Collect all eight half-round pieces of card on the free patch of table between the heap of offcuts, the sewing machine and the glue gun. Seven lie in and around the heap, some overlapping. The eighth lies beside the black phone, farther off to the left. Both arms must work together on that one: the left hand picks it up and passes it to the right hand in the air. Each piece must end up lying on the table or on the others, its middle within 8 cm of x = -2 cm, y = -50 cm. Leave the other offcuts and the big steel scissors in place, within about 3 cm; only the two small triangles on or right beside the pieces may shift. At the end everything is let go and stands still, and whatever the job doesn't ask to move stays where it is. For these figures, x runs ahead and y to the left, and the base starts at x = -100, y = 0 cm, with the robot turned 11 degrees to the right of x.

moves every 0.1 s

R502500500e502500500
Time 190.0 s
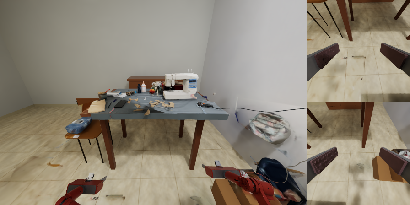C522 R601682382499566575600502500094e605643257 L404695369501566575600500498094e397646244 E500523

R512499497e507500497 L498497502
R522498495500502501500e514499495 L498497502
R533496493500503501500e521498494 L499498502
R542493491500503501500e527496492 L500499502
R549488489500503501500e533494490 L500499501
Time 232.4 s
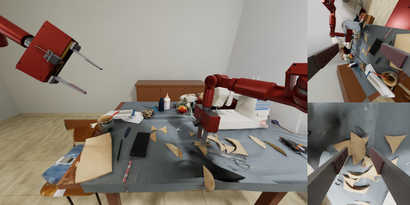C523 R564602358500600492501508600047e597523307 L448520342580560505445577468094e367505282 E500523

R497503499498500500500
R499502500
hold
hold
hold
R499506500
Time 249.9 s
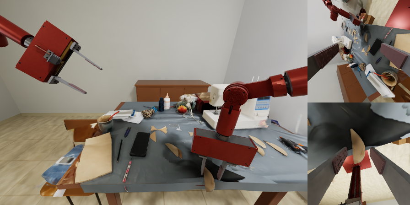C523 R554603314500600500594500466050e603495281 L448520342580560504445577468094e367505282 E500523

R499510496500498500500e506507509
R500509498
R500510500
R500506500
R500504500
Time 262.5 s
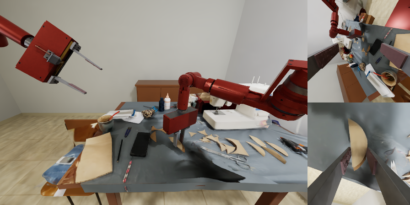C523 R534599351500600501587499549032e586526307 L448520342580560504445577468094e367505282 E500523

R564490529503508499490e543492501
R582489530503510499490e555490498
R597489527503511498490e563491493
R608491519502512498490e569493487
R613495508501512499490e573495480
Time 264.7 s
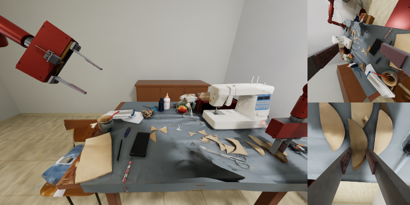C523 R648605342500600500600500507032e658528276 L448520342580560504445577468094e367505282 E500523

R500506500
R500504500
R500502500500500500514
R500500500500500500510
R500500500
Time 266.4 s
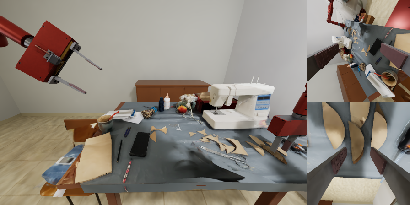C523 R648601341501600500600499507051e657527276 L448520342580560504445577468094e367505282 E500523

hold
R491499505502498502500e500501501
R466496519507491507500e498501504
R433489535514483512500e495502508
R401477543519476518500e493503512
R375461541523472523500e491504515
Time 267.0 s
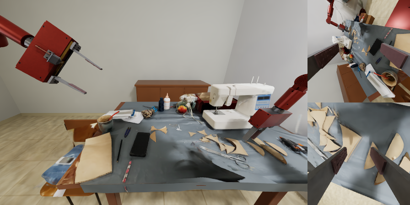C523 R615593357477595520592515536051e655528279 L448520342580560504445577468094e367505282 E500523

R358443529526470526500e490504515
R353425511527470529500e489505515
R360412491526473531500e489505515
R378405473523476530500e490505514
R401407462520479528500e490505513
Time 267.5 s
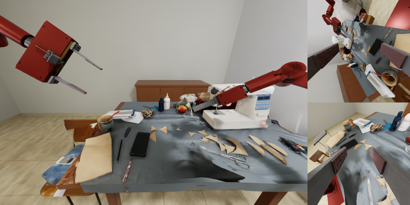C523 R550555359426558533554523581051e650530286 L448520342580560504445577468094e367505282 E500523

R426417460515484524500e491504511
R452436466510489518500e493503508
R474462478506493511500e496502505
R491487491502497504500e499501502
R498498498
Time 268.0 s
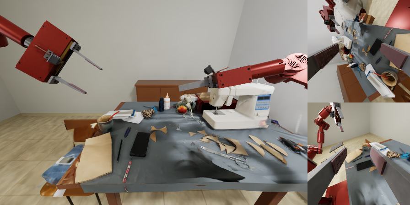C523 R526527346408529525531520593051e647531290 L448520342580560504445577468094e367505282 E500523

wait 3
B501495495
B503490491
B504486487
B505483486
B506482485
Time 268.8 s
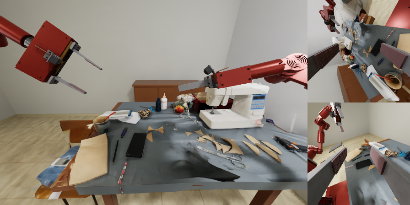C523 R524524345408529524531519593051e646528290 L447516341580559505445577468094e366502280 E500523

B506482485
B506482485
B506482484
B506482484
B506482484
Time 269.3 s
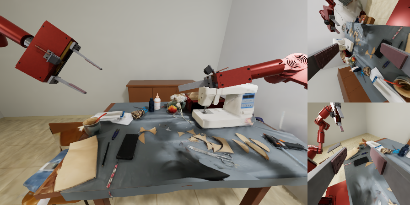C523 R525523348408529526532519593051e645527291 L447516345580559504444577469094e365501286 E500523

B506482485
B505482485
B505482485
B505482484
B506482484
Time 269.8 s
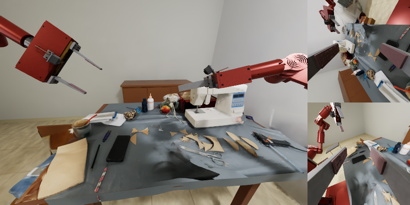C523 R523521346408529525531519593051e644525291 L446513342580559504445577469094e364499283 E500523

B506482485
B506483485
B506483485
B506483485
B506482484
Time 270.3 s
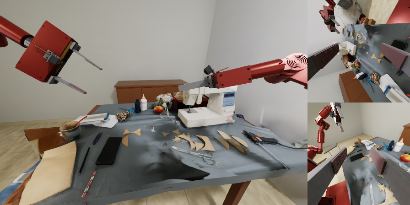C523 R523524347408529525531519593051e644528292 L445516343580559504445577469094e363502284 E500523

B504487489
B503491493
hold
hold
hold
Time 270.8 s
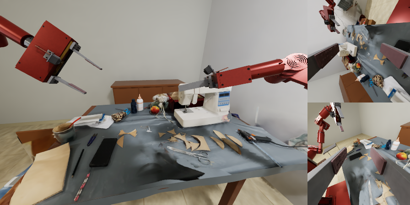C522 R523524346408529525532519593051e644528290 L445516343580559504444577469094e365502284 E500523

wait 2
L503509504498499503500e505499503
L512535514495497511500e520497513
L522568524491494521500e538496524
L525596529489493530500e555498532
L522612527490493536500e568504536
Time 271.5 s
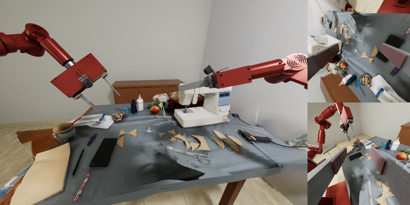C522 R523524346408529525532519593051e644528290 L454548352555584501426549455094e382502293 E500523

L516615520493494537500e572512534
L509608513496497536500e571518528
L503591507498500532500e566522522
L501569502500501524500e552521514
L500540500501501514500e530513507
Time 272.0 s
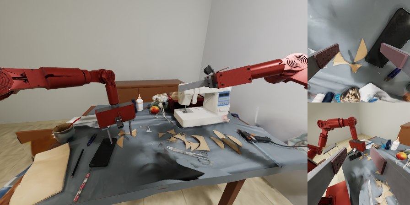C522 R523524346408529525532519593051e644528290 L458594357503600499413502451094e413510304 E500523

L500515500500501506500e512506503
L500503500
hold
hold
hold
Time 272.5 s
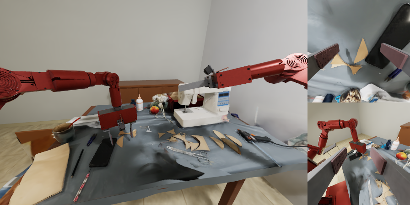C522 R523524346408529525532519593051e644528290 L458596357500600500413500451094e416511305 E500523

L499502500500500500460
L498503499500499500460
L498503499500499500460
L498503499500500500474
L498504499500500500485
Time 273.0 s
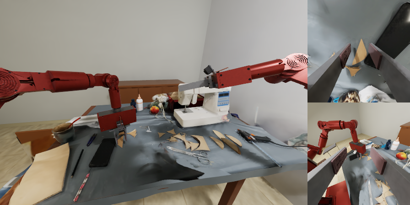C522 R523524346408529525532519593051e644528290 L457598356500600499413500451038e415511305 E500523

L498504499500500500494
L498503500
L498503499
L498503499
L498503499
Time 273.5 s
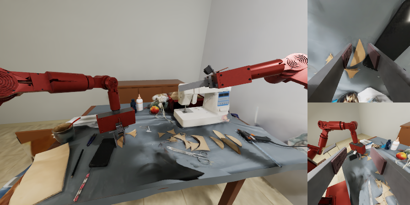C522 R523524346408529525532519593051e644528290 L456600356500600499413499451035e414511305 E500523

L498503499500499500500
L499502500
hold
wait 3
L500506501
L500512502
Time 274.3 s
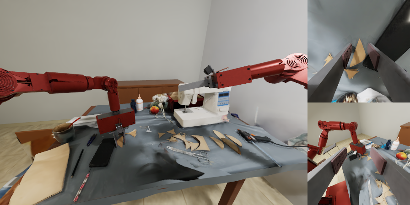C522 R523524346408529525532519593051e644528290 L456601356500600500413500450035e414511305 E500523

L500511501
L500507500
L500505500
L500503500500499500478
L500501500500499500478
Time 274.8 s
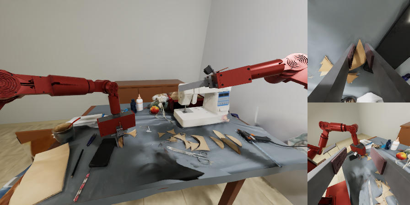C522 R523524346408529525532519593051e644528290 L456604356500600500414500450022e414512306 E500523

L500500500500500500491
L500500500500500500492
L500501500500500500492
hold
L502496497
L504491493
L504491493
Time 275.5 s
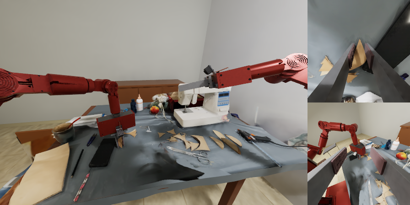C522 R523524346408529525532519593051e644528290 L456603355500600500414500449022e414511305 E500523

L503489497501500500490
L501487499502500501490
L500486500503500502490
L500486500503500502490
L500485500
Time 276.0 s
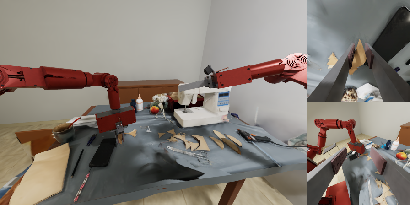C522 R523524346408529525532519593051e644528290 L456596354498600503414500449022e415507302 E500523

L500485500502500501490
L500486501503500501490
L500492500
L500498500
hold
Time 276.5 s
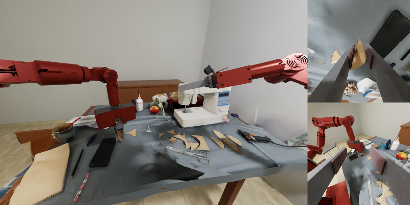C522 R523524346408529525532519593051e644528290 L456591355497600506414501449022e415505300 E500523

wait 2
L504501498499499499490e501502501
L517503493497498494490e499505504
L535505487493495488490e497509508
L550504481489492482490e496514512
L562500475486490477490e493517514
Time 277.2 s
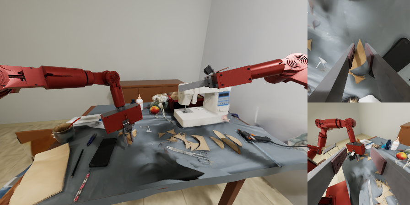C522 R523524346408529525532519593051e644528290 L473593347517598494420510440022e414509303 E500523

L570491472482488474490e491520516
L574478471478486472490e491524518
L573465473474484471490e489527518
L567451478470483470490e488529517
L557439485467483470490e487530516
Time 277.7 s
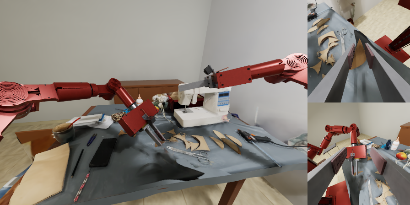C522 R523524346408529525532519593051e644528290 L510575333568565466449509415022e409522312 E500523

L544430496464484471490e487532515
L530426508463485472490e489533514
L516427518464487474490e489532512
L503431526465489476500e490530509
L493439532467492478500e492528508
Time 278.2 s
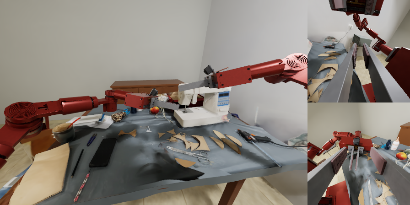C522 R523524346408529525532519593051e644528290 L521537340593501464466467412013e403537318 E500523

L500500500500500500500
L500500500500500500500
L497484507492499495500
L497493507495499497500
L500501500
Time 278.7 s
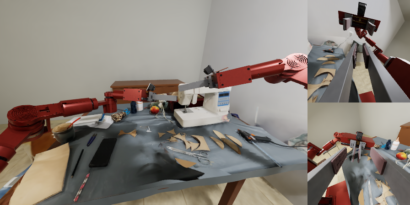C522 R523524346408529525532519593051e644528290 L520533342594494465466463414012e403539319 E500523

hold
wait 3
R499496503498501501500e498498501
R497485509493503502500e491491503
R495473514488504503500e482483505
R493467514485504504500e477479506
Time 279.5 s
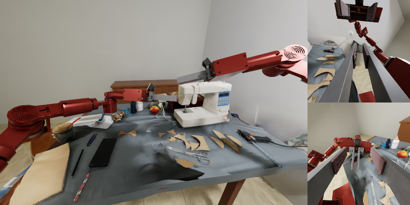C522 R522516351408529526535532588051e640524291 L520533342594494465466463414012e403539319 E500523

R492469511486504503500e478481504
R494479506491502502500e484487502
R497491501497500501500e494494501
hold
hold
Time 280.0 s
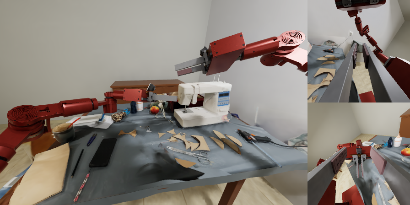C522 R521509353408529525536543583051e634519293 L520533342594494465466463414012e403539319 E500523

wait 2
B502495498
B504490497
B505486495
B506483495
B507483494
B507483494
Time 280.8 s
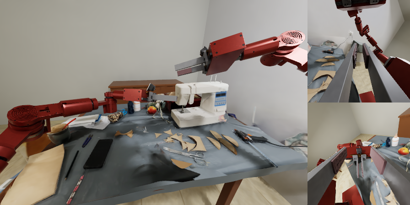C522 R520509354408529525536543583051e634519293 L520533343594494465466463414012e403539320 E500523

B507483494
B507483493
B507482493
B507482494
B507482494
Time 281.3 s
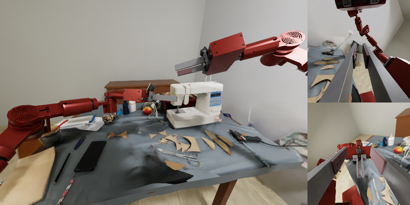C522 R522513350408529525536543583051e635522290 L522537340594494465466463414012e404543316 E500523

B507483494
B506483494
B506483493
B506483493
B507482493
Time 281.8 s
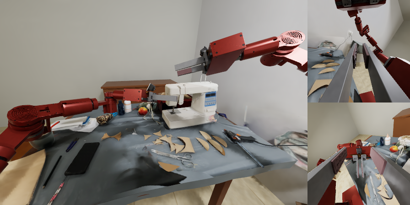C523 R521511352407529525535543583051e635521293 L520535341594494466467463413012e403542317 E500523

B507482494
B507482494
B507483494
B507483494
B507483493
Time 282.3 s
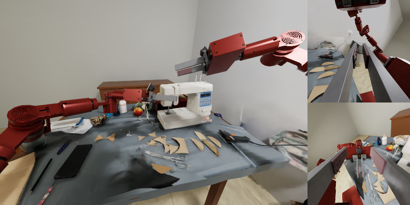C523 R521510351407529524535543583051e636520293 L521534341594494467467463413012e404541316 E500523

B507483493
B507483494
B507483493
B506483493
B506482494
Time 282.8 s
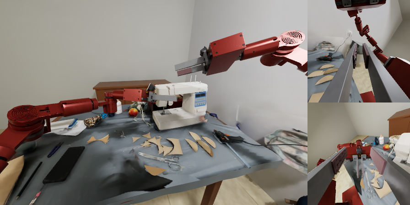C523 R524511352408529525536543583051e638521292 L524536341594494466466463414012e407542317 E500523

B506482494
B507482494
B507483494
B507483494
B505488495
